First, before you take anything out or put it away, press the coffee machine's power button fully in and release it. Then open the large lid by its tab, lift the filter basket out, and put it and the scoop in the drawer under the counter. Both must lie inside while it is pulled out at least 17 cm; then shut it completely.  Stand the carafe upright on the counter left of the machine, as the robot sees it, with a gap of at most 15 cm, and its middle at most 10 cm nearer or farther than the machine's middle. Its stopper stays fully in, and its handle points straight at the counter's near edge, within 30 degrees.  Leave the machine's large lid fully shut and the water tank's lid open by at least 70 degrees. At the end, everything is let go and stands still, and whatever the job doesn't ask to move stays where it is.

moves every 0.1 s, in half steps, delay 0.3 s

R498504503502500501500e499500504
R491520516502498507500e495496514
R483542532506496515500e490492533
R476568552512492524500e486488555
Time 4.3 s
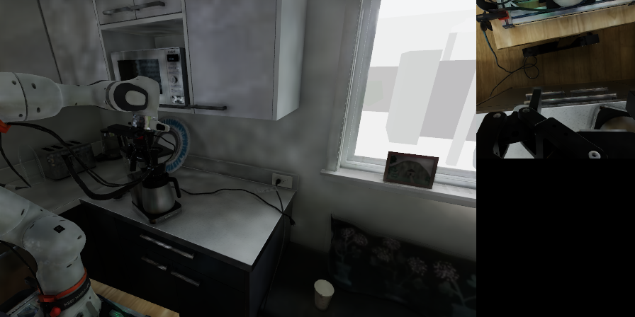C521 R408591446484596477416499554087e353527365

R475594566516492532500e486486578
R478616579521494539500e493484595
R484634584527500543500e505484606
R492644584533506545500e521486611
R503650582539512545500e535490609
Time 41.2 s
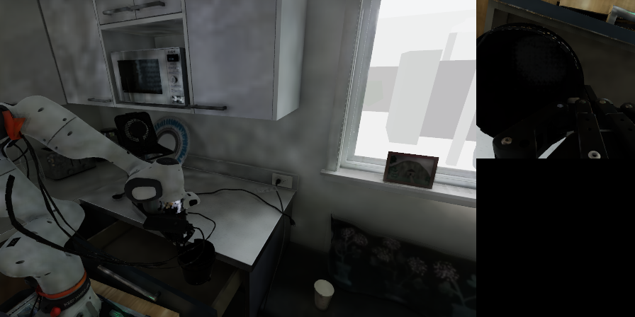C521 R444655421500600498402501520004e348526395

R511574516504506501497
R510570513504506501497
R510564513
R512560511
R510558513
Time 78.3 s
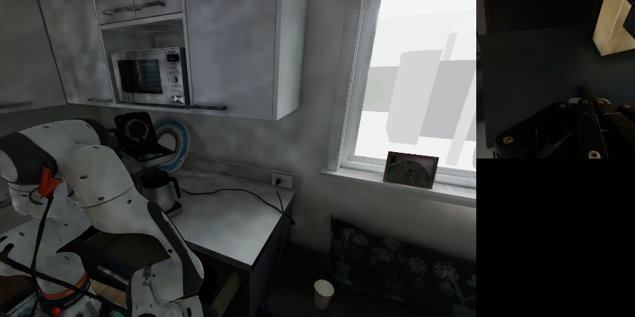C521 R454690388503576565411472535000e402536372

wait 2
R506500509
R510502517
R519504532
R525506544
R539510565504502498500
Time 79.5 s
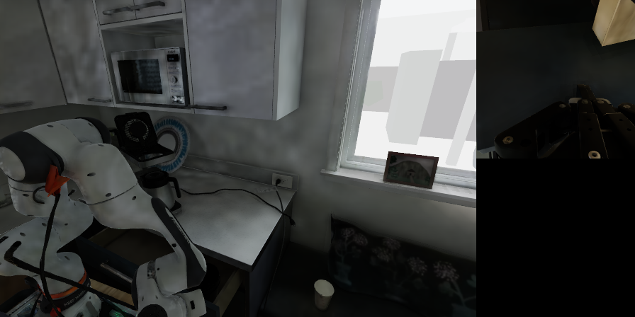C521 R455690394502575566411472535000e403536375

R558526589511502498500
R558530592511502498500
R552530580508502499500
R558532586510502500500
R561532592511500498500
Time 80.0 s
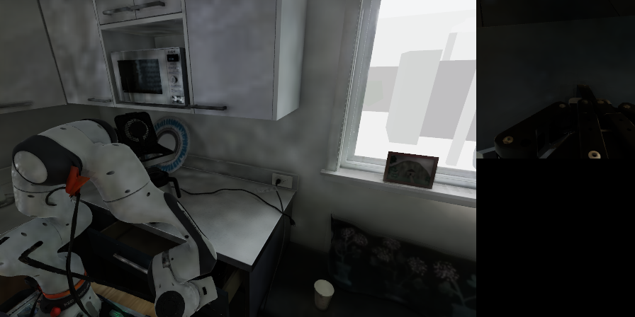C521 R462690407502572569410471532000e407538377

R557530581511502498500
R559530587511502498500
R561530589511502498500
R551528571511502498500
R550528570511504498500
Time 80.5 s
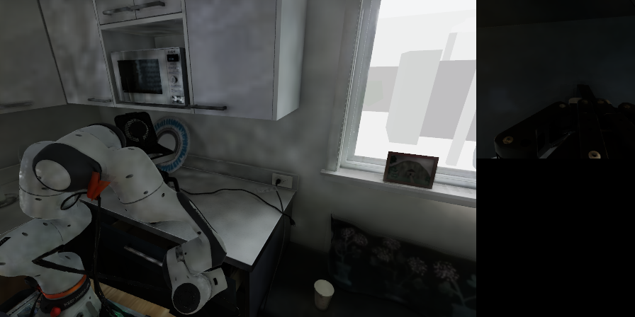C521 R468692420501569573409470529000e413542379

R549528565511504498500
R543526555508504499500
R540524553508504499500
R540522550508504499500
R538520546507504498500
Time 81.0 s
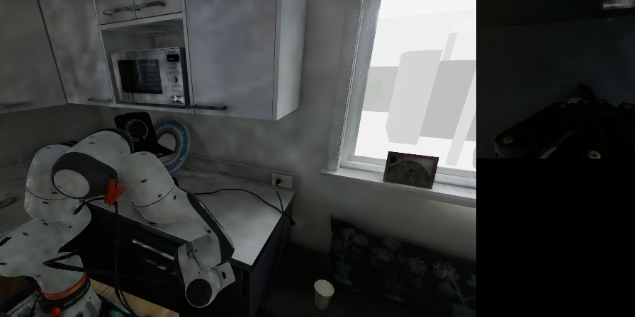C521 R474693430500565576409469527000e418547380

R535520544507504498500
R533518540507504498500
R531518539507504498500
R529518537507504498500
R529518537507504498500
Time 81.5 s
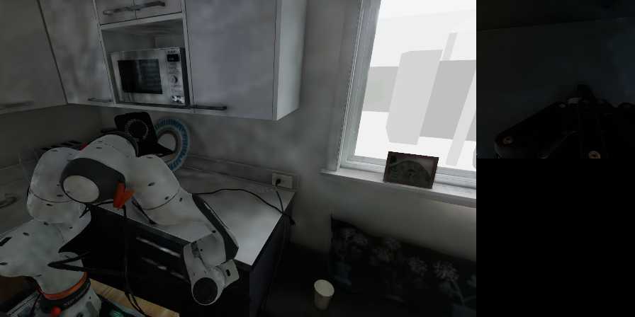C521 R476695435500563578408469525000e421549380

R529518537507504498500
R527518533506504499500
R525516529506504499500
R522516527504504498500
R522514524504506498500
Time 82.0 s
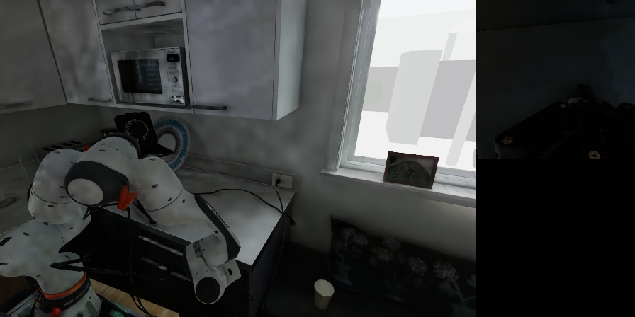C521 R478695437500562579408469525000e422551380

R522514524504506498500
R522514524504506498500
R519512522
R517510518
R514504518
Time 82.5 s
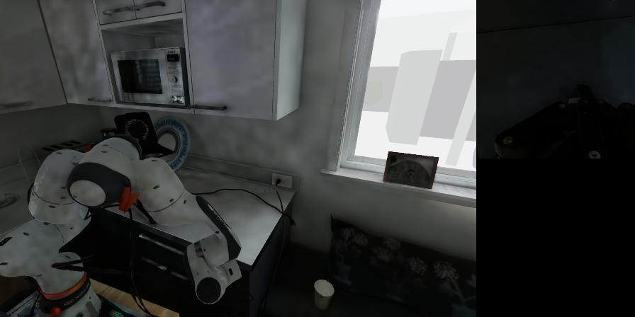C521 R479696439501561579409468525000e423552380

R514500518
R514496518
R513494520
R513494520
R513494520
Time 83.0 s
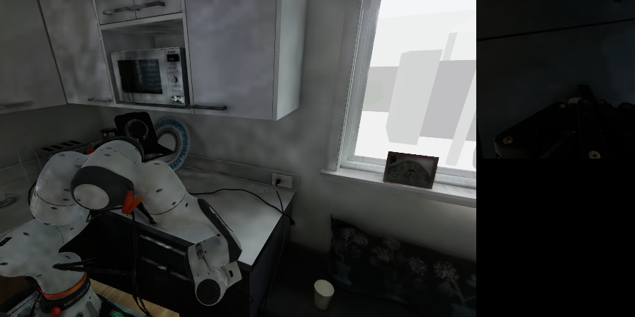C521 R479698439502562579409468527000e424553380

R499488492
R485484466
R470478440
R467478435
R455436431499500502538
R442394434496500505538
R439350451491498508536
R442372461490498507527
